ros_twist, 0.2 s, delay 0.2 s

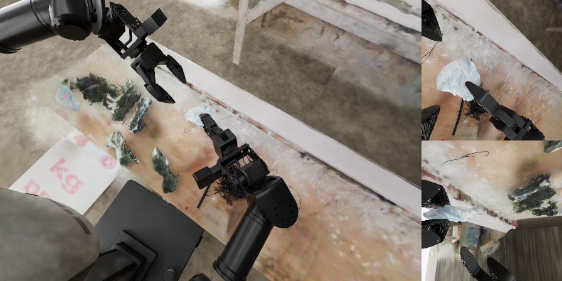R 492 -112 178, 44 84 -32, 18 26 95, 12. L 512 -27 228, 0 -70 -71, -94 -24 23, 92. Camera 247 -292 755, 31 19 -93, 50 -87 -1

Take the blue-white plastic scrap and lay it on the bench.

right_twist: {linear: {x: 0.003, y: -0.183, z: -0.037}, angular: {x: 0.44, y: 0.25, z: -0.70}}
right_gripper: {position: 0.000}
left_twist: {linear: {x: 0.000, y: 0.000, z: 0.000}, angular: {x: 0.00, y: 0.00, z: 0.00}}
left_gripper: {position: 0.092}
